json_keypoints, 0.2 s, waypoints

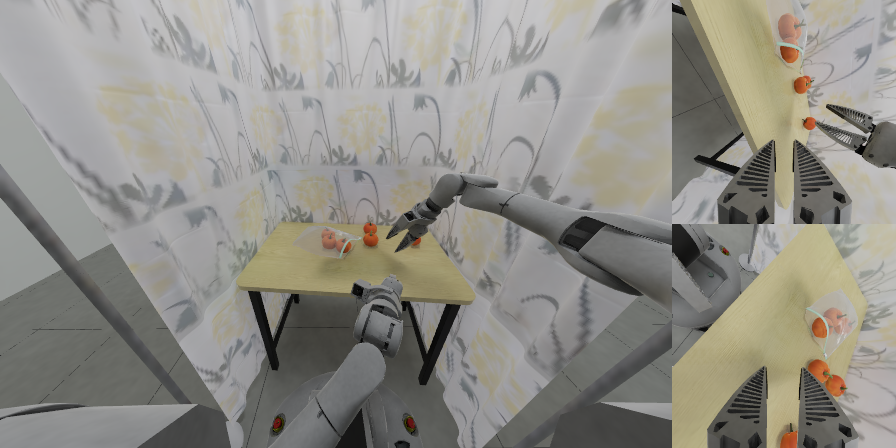R 553 -221 146, 37 33 -87, 78 40 48, 58. L 383 -173 90, 82 -36 -44, 36 -27 89, 31. Base. Camera -126 24 593, 89 0 -46, 0 -100 -1
{"right": {"points": [508.3, -260.2, 250.3, 522.4, -236.5, 127.2, 583.0, -205.0, 164.8]}, "left": {"points": [284.3, -130.2, 143.3, 392.3, -179.9, 112.7, 373.7, -166.0, 67.2]}, "base": [0.0, 0.0, 0.000]}

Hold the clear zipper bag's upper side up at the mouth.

{"right": {"points": [508.3, -260.0, 250.4, 522.1, -236.6, 127.1, 583.3, -204.9, 165.0]}, "left": {"points": [284.4, -130.2, 143.3, 392.5, -179.9, 113.1, 373.6, -165.8, 66.8]}, "base": [9.6, 1.9, 0.000]}
